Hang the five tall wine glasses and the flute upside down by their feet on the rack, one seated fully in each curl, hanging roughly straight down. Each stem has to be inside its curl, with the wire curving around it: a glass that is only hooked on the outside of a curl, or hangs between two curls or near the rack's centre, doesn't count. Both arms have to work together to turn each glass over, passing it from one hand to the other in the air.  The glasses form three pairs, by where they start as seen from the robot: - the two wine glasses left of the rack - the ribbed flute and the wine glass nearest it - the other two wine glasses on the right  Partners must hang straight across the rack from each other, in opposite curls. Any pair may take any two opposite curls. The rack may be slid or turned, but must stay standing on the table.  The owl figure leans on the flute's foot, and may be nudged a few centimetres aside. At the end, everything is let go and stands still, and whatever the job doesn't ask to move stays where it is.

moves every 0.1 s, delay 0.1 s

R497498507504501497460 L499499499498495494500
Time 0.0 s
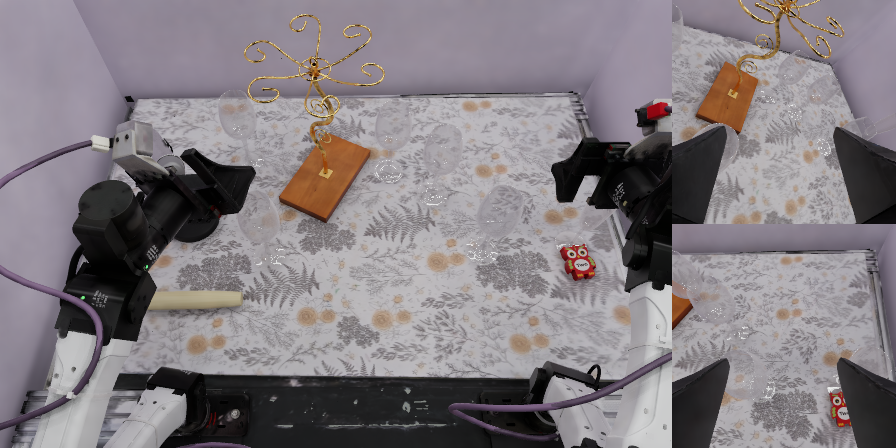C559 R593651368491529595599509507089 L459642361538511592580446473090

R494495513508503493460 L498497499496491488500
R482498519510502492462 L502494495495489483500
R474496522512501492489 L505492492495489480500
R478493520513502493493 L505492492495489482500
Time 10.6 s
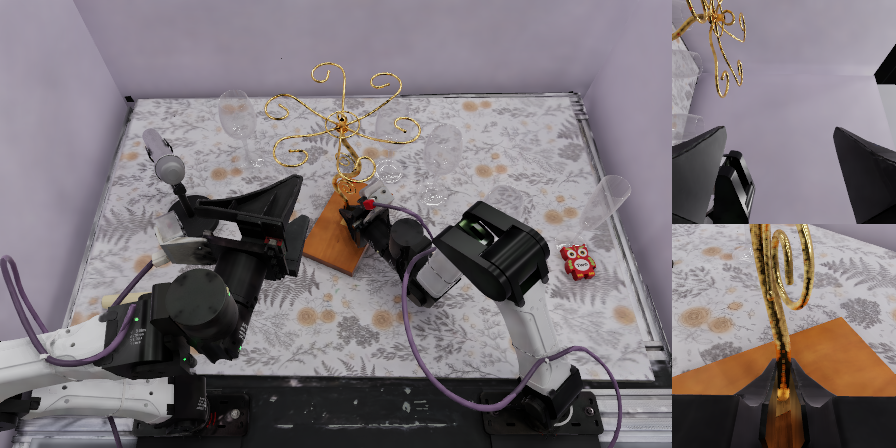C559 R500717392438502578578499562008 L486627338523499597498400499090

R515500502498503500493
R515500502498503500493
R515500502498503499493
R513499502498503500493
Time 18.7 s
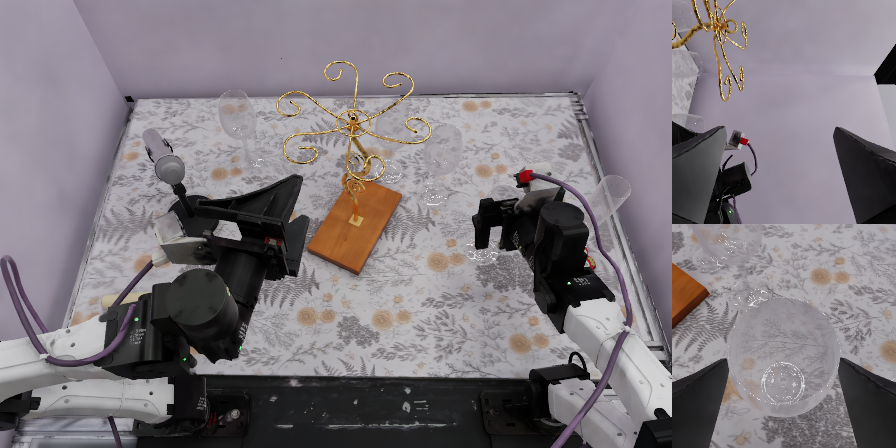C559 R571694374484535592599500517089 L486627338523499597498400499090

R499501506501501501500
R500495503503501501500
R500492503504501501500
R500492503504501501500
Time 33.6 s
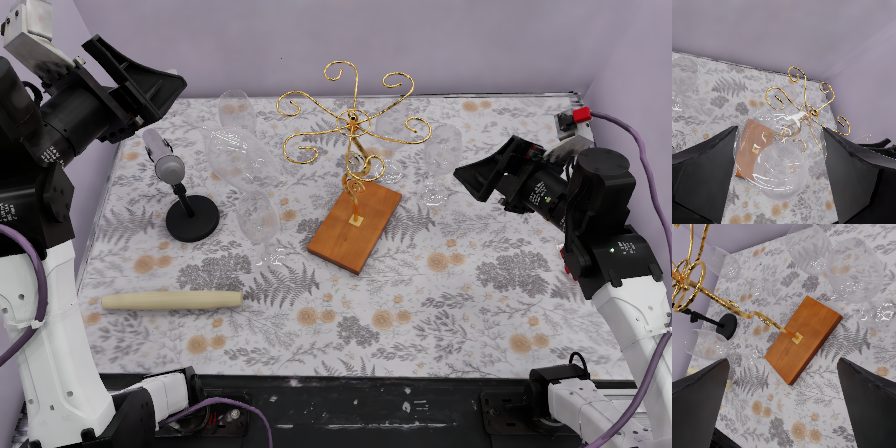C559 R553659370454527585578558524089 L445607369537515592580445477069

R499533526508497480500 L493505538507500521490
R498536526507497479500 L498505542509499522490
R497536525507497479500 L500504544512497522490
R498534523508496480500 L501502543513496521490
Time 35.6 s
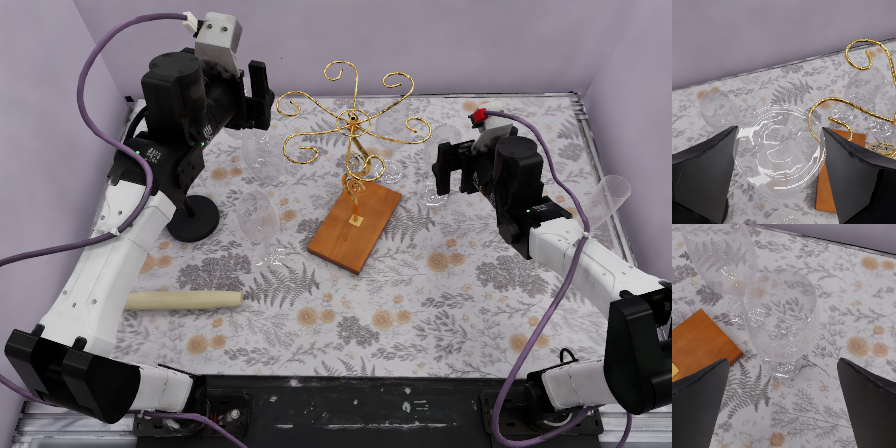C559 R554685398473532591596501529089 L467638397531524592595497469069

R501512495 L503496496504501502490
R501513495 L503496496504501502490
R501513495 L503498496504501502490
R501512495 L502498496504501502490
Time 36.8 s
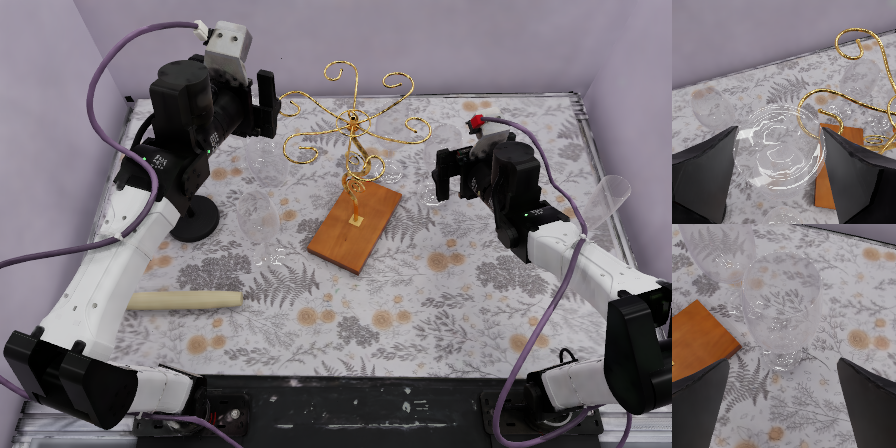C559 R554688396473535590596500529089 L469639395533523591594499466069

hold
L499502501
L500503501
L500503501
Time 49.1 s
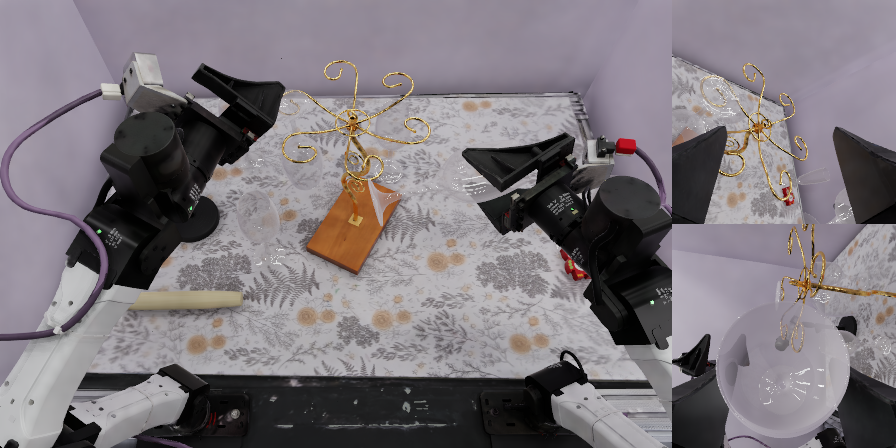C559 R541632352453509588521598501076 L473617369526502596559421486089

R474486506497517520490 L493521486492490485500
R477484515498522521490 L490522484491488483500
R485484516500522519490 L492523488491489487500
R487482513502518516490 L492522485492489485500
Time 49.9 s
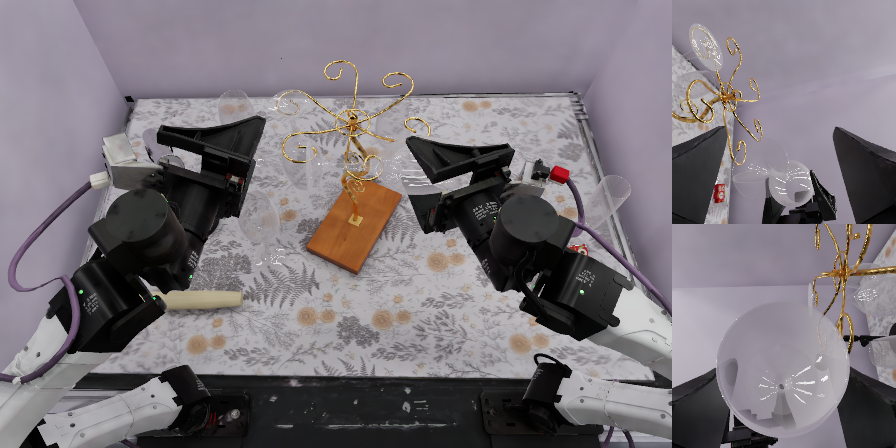C559 R524629354466502594501600498076 L472618352520498598525403493089

R502495499 L508526481493486478500
R502497499 L516524487494489483500
R502498499 L517520492496492488500
R502498499 L516515497498494492500
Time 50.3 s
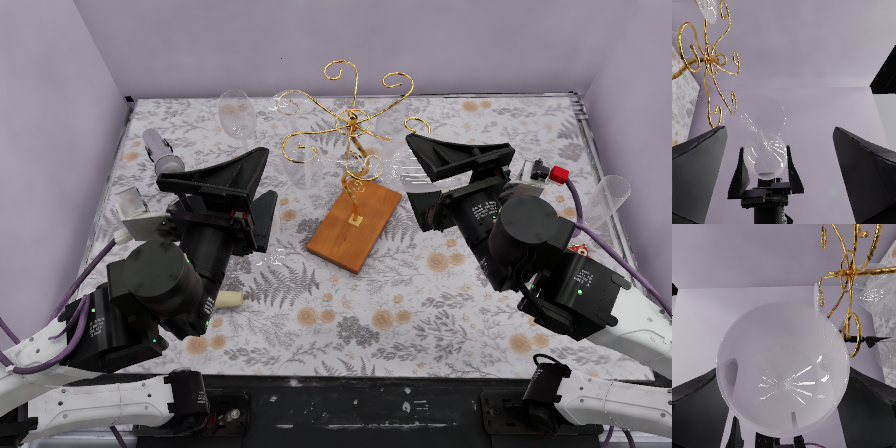C559 R524628354467501594499600499076 L477620342518498598496400498089

R502498499 L517516499499496496500
R502498499 L520520499498498503500
R501498499 L521523499498500508500
R501498498 L520524500498500511500
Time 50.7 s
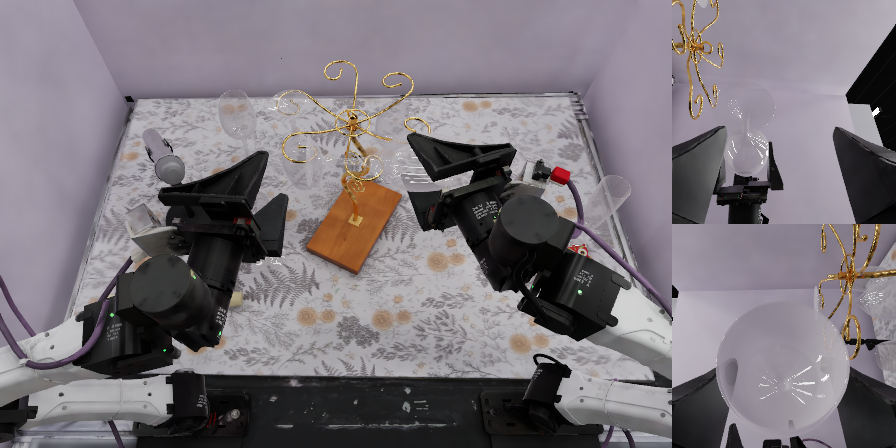C559 R524628354468501595499600499076 L479619340516496599486401498089

R501498498 L519526500498501513500
R500498499 L520528500498501513500
L521529499498502514500
L521530500498502515500
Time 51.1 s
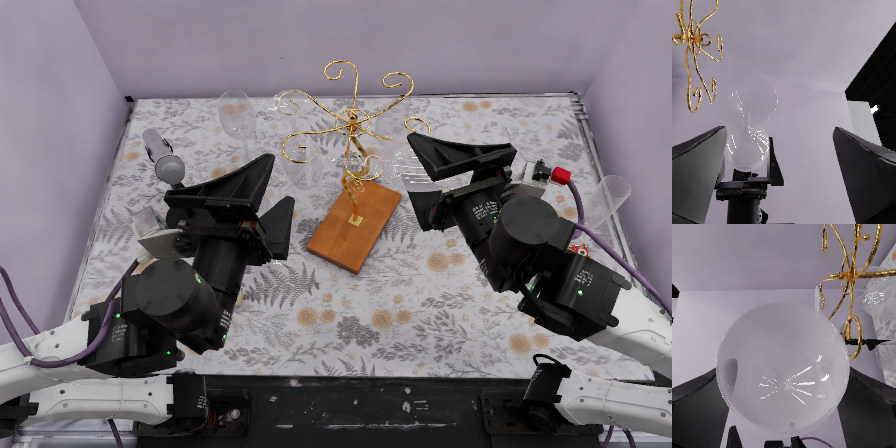C559 R524627354468500595499600500076 L481620340518496598485401498089

L519528500498501515500
L516526501498500514500
L515526502498500514500
L515526502498500514500
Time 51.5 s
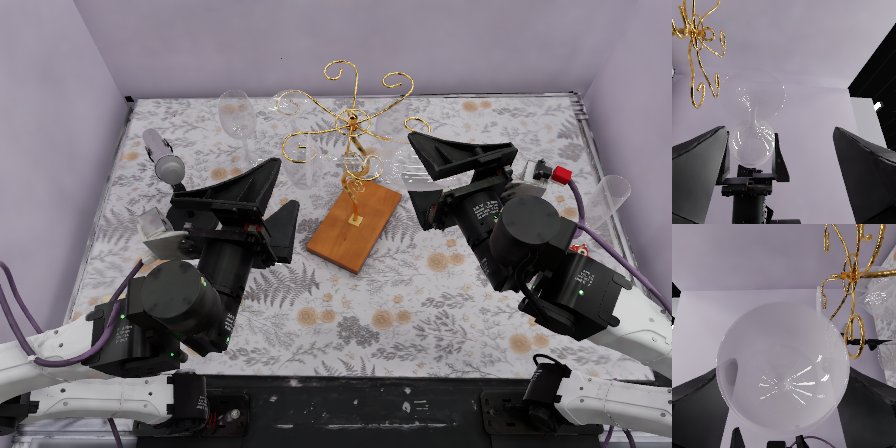C559 R524627354468500595499600500076 L482621339519496598486401498089

L514525502498500514500
L514525502498500513500
L513524502498499513500
L508520502499500510500
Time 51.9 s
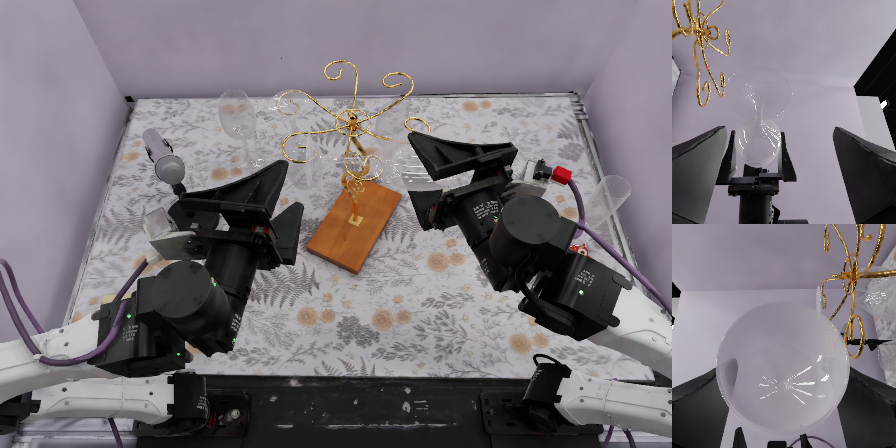C559 R524627354468500595499600500076 L485624339519498598492400499089

L503511501499500506500
L498504500
L497498499
L497496500
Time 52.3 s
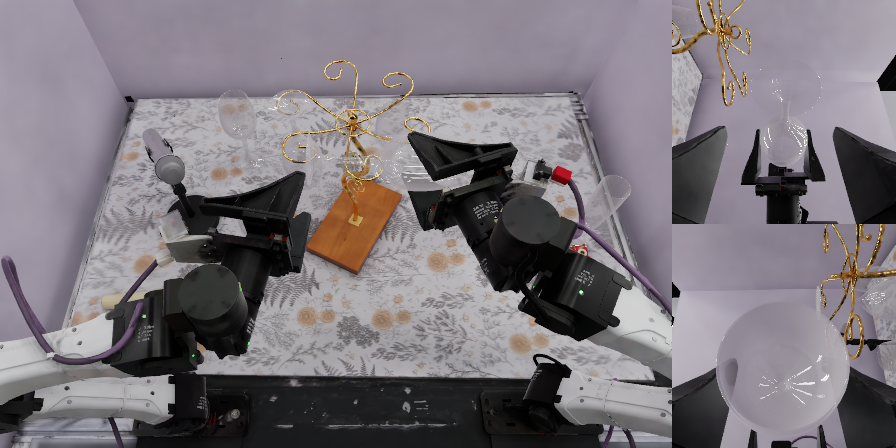C559 R524627354468500595499600500076 L487628340520500598499400501089

L497495500
L498495500
L499495500
L499496500
L499496500
L499496499
L500496499
L500496500
L499496500
L499497500
hold
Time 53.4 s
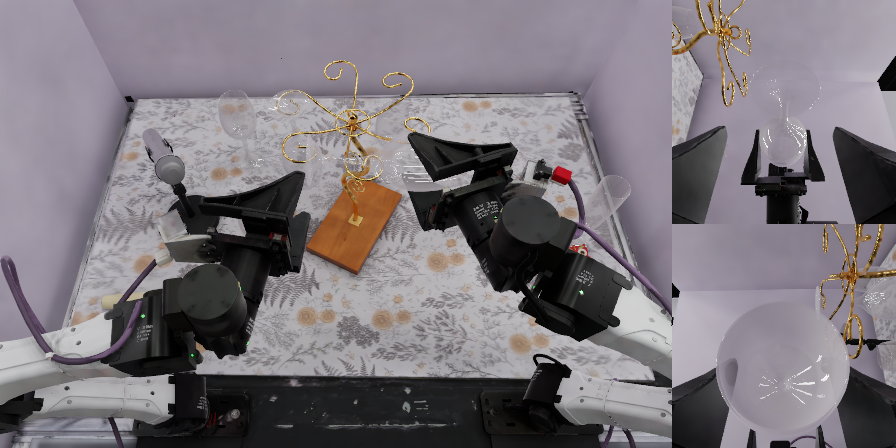C559 R524627354468500595499600500076 L486628340520500598499400500089

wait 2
L507497505501504500500
L515495509501509499500
L516493518502509499500
L514492523502507499500
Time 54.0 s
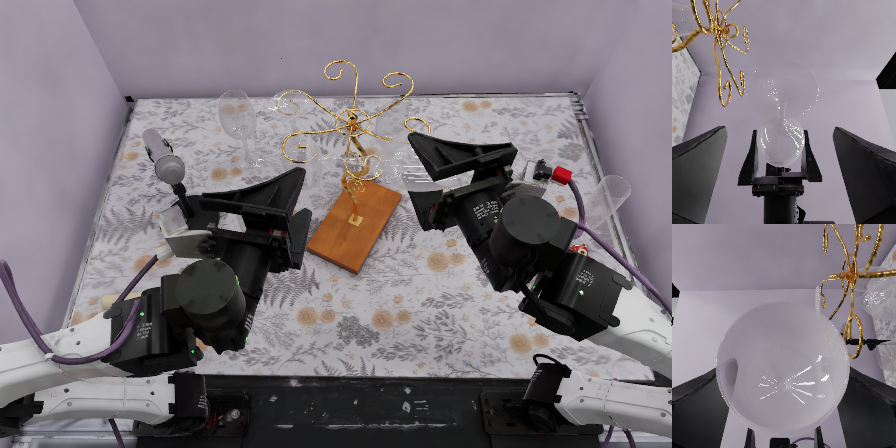C559 R524627354468500595499600500076 L487627342522500598497400500089

L514495517502506500500
L514497516502505501500
L511498514502504501500
L505496516
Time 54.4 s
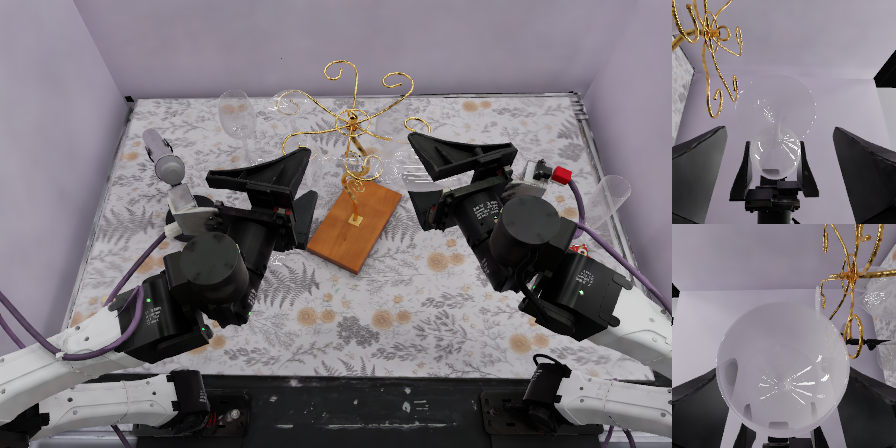C559 R524627354468500595499600500076 L489626348524499597497400500089

L504496513502501501500
L504496510501500501500
L502497508
L500498509501498501500
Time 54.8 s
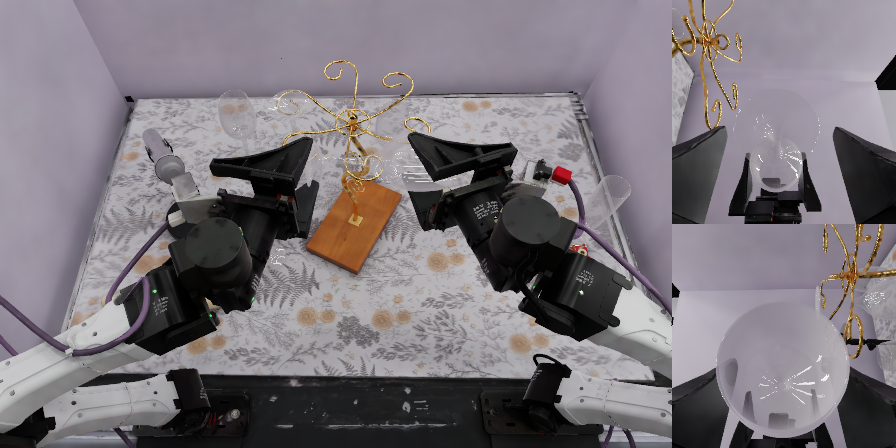C559 R524627354468500595499600500076 L489626351524500597497400500089

L498500510501497502500
L499500511501497502500
L499499509501497501500
L499497506
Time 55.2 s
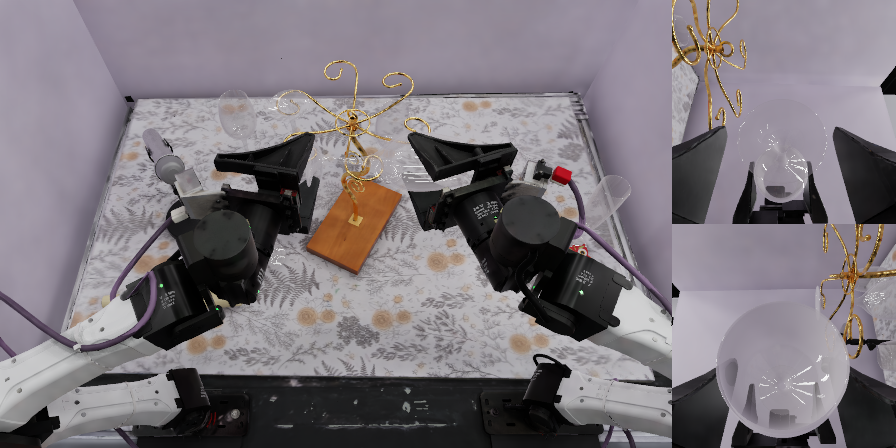C559 R524627354468500595499600500076 L489628354521501598499400501089

L500496503
L499495502
L499495502
L500495502
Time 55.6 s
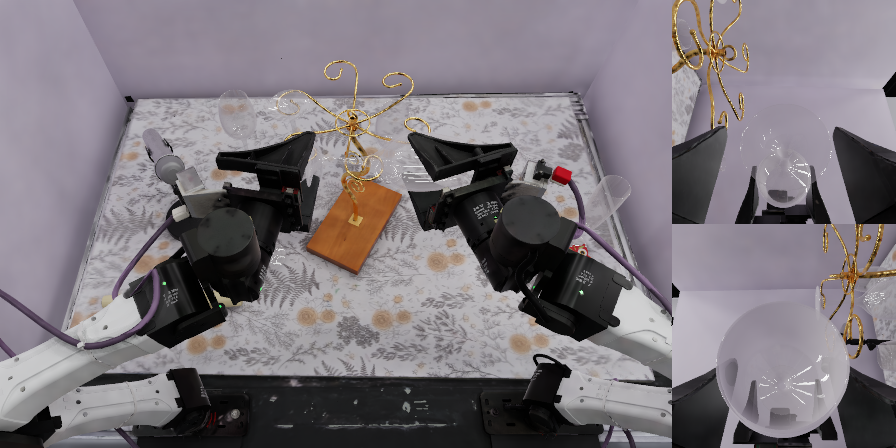C559 R524627354468500595499600500076 L489628355520501598499400501089

L500496502
L500497502
hold
hold
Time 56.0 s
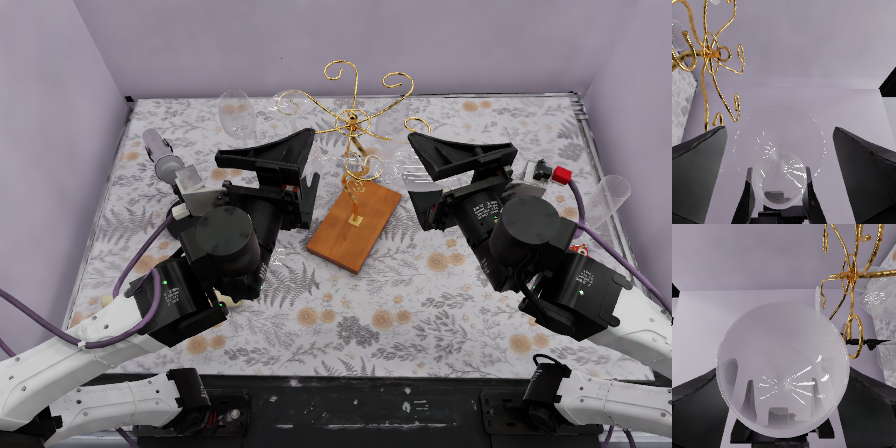C559 R524627354468500595499600500076 L489627355520500598499400500089

hold
hold
L500501500500500501466
L500501500500500500466
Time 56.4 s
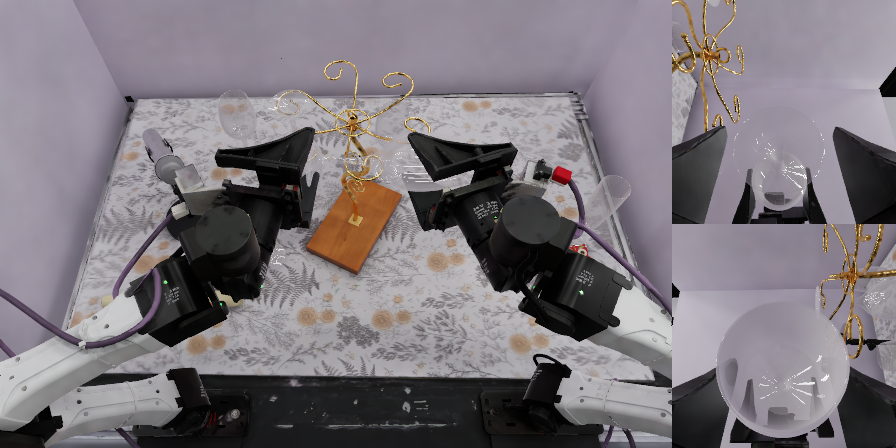C559 R524627354468500595499600500076 L489627356520500598499400500080

L500501500500500500475
L500500500500500500487
L500500500500500500487
L500500500500500500487
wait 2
R500501500500500500515
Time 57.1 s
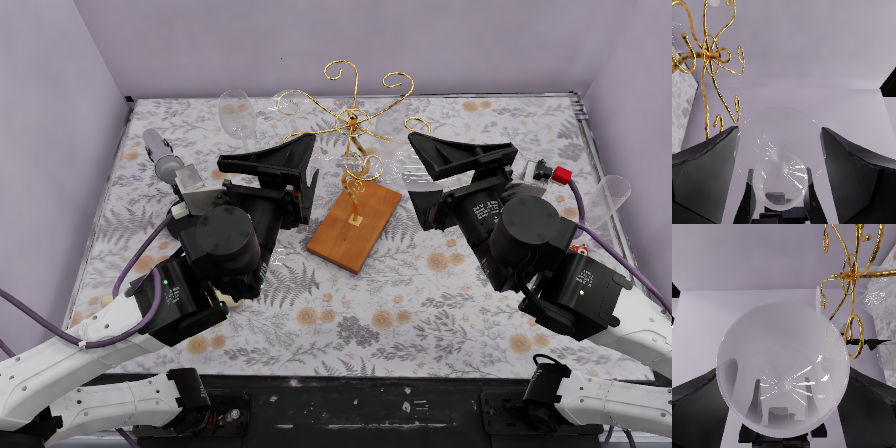C559 R524627354468500595499600500076 L489627356520500598499400500068

R500501500500500500515
R500501500500500500514
hold
R499503501
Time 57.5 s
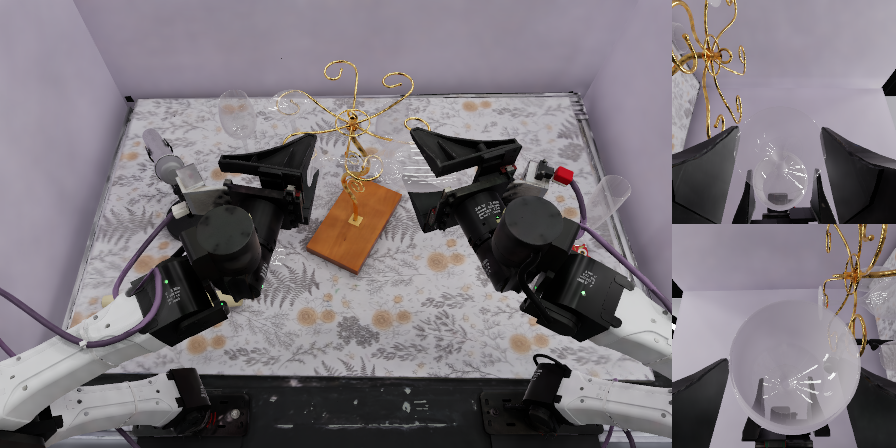C559 R525626354468499595498600500089 L490627356520500598501400500068

R499504501
R499504501
R501505502499502498500
R504507503499503498500
R512510496498507497500
R520512489497510495500
R522515475497508493500 L501502499499502501490
R522519466497506491500 L503505498499503503490
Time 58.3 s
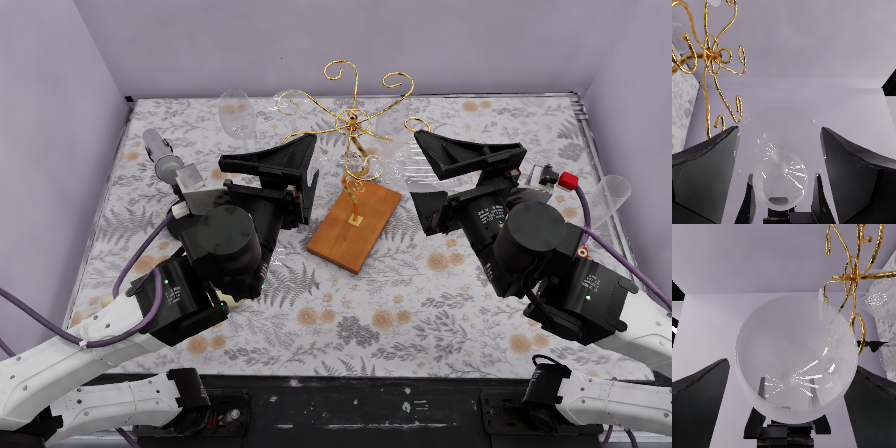C559 R526626351470499595498600500089 L490627356520500598500400500068

R519520473497505491500 L503506498499503504490
R516525480497500485500 L500505498499506511490
R513530486496497479500 L496503499500508517490
R521532493495494472500 L483492502501510523490
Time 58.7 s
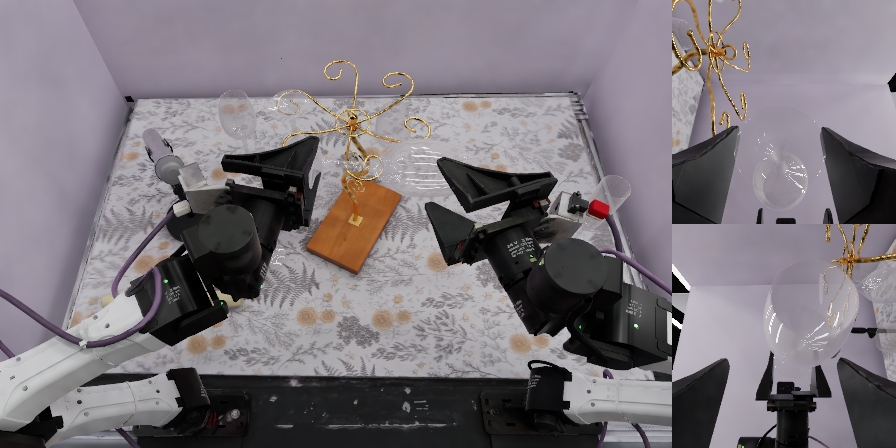C559 R532626340468500595501600500089 L490629356523503597507400501068

R530528497495492469500 L474481503503511526490
R526519498496493476500 L480482500503510520490
R526515497497492477500 L481483498503511521490
R520516494496489475500 L484487499502513523490
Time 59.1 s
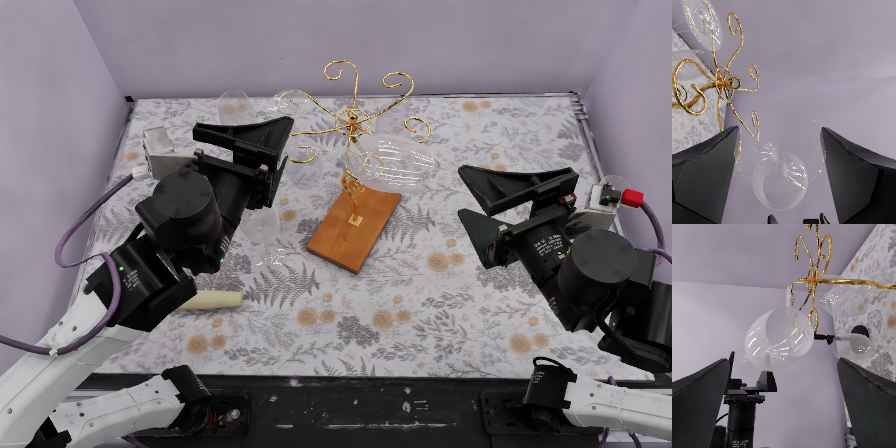C559 R542629340467509594520598498089 L480622359525504597523403498068

R517517495496489476500 L487490500502512522490
R523510498498492477500 L482483504504511522490
R522507497500491478500 L485483503505514524490
R517505497501492481500 L491486502504514521490
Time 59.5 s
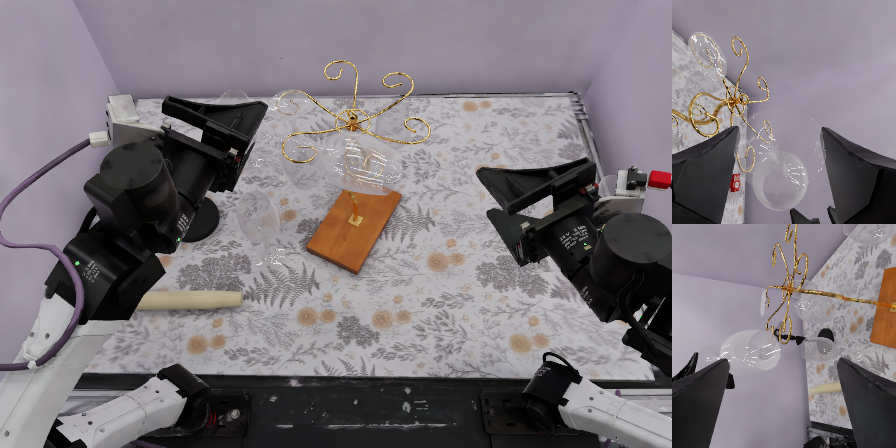C559 R549631342468516593537593497089 L472616361528506596538408494068

R521505500501496481500 L485484506506511521490
R520506500501497481500 L487488506505510521490
R522506503501500482500 L487488507505509520490
R527509506500504481500 L479483511506506520490
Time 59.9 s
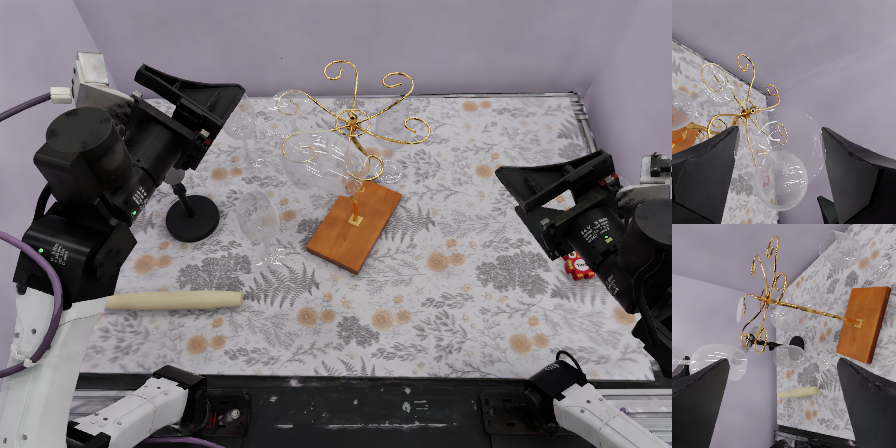C559 R560632344476520595553585496089 L462609365531506595555417488068

R526512507499503481500 L479484513506506521490
R523512506499503482500 L481486511505505520490
R526516509499505481500 L479486513507504521490
R525521510498504480500 L479488515506504523490
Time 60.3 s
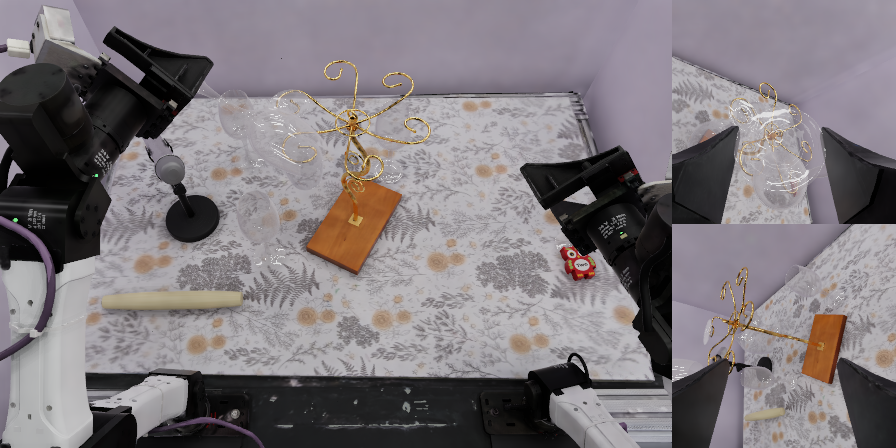C559 R569634346487522597565576491089 L454603371529507595568428484068

R522522510497504483500 L481491515506503520490
R527529513497506482500 L481493519506503521490
R527531513498506482500 L484497520505503522490
R525528513499505483500 L486495519505503520490
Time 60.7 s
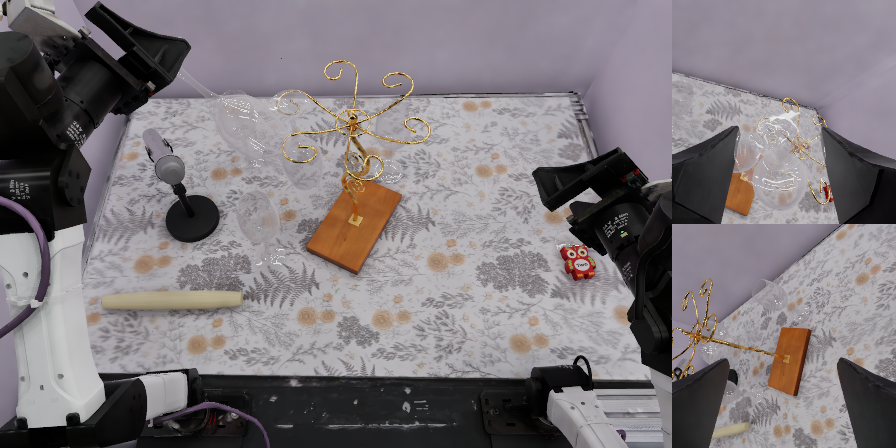C559 R576640349496526596574565485089 L447601376528507596578440482068

R529526514500506482500 L486497524506502521490
R530523515502506481500 L487501527506502521490
R531524516502506482500 L488502528506501521490
R532525516502505481500 L492503536507500521490
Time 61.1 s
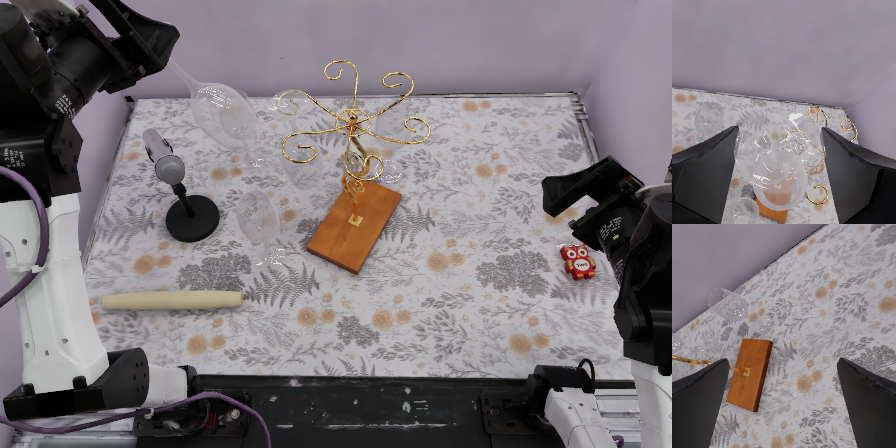C559 R584649352508528596582552477089 L442600384527508596587455480068

R533523516503505480500 L496502541509500520490
R531521516503504480500 L499499541510499519490
R530522515502502480500 L507500542510500517490
R530522514501502480500 L514501540510500515490
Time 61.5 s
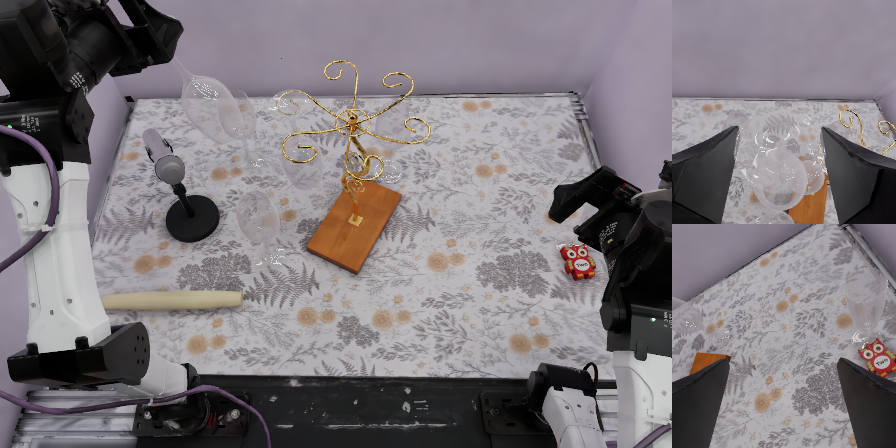C559 R595660356520527594589536471089 L440606397526512596593471479068

R530524514500502480500 L517501538510501514490
R529525513498502480500 L521503536509501512490
R528525512497501480500 L523508536508501511490
R529525512496502481500 L525512536507501509490
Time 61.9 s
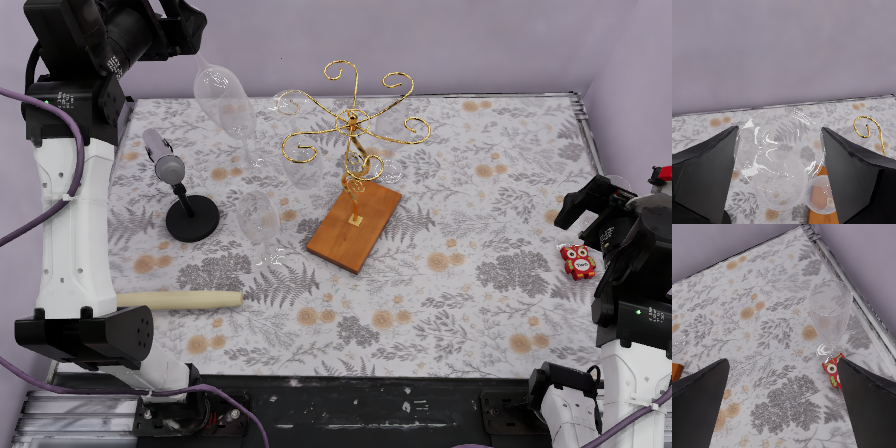C559 R603667359527526593592521467089 L446609405528511595595480475068

R526526510494502483500 L529516534506502508490
R522526508494501486500 L531518532505501508490
R520524507494501488500 L532518530505501507490
R516522504494502492500 L535517528505501507490
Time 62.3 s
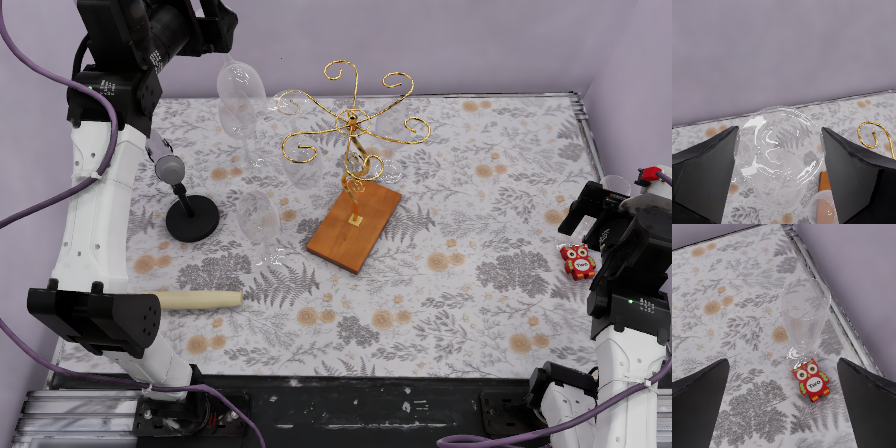C559 R609676361531528591594506466089 L456615413531512594595486471068

R511520503495501495500 L535517526505501506490
R508518501496502497500 L535518525505501506490
R507515499497502499500 L537519523504501505490
R505512498497502500500 L538520521504501505490
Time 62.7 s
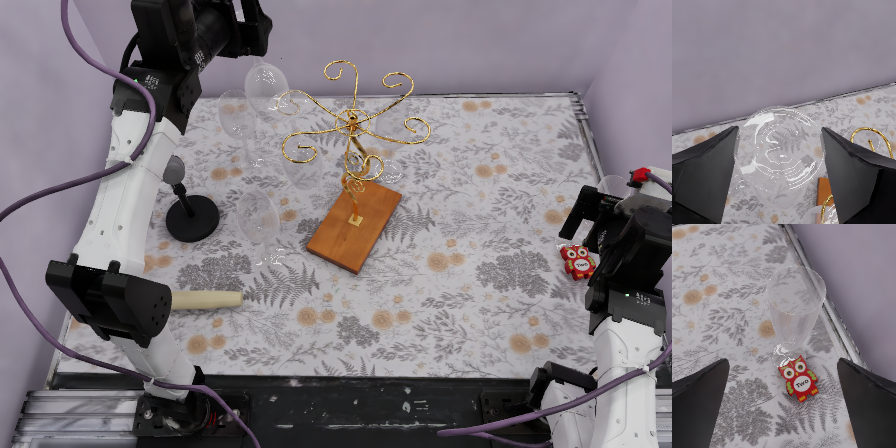C559 R611682363532533589594500466089 L469623420534513593594491467068

R505509498498503501500 L539520520504501504490
R504507498 L527513515504500503490
R503507498 L525512513504501503490
R503507498 L522511512504501503490
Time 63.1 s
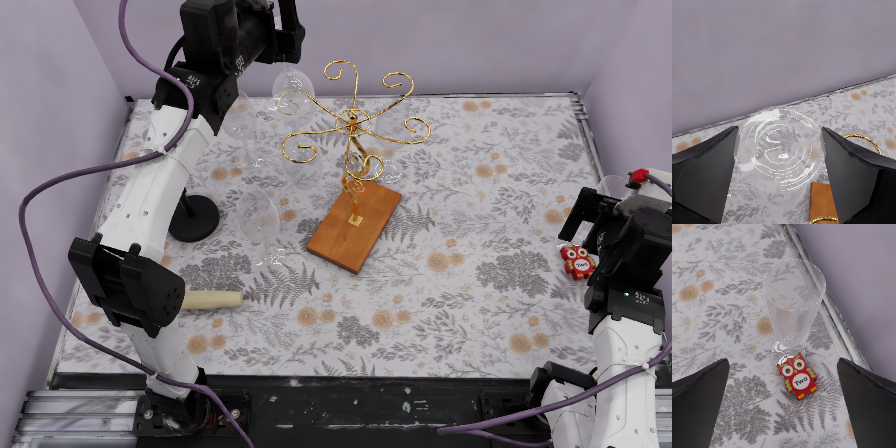C559 R612683363533533588594500465089 L480629423537515592593493464068

R504507498 L524511511504501503490
R503507498 L522513512503501503490
R503507499 L522512509503501503490
R503506499 L518509508503501503490
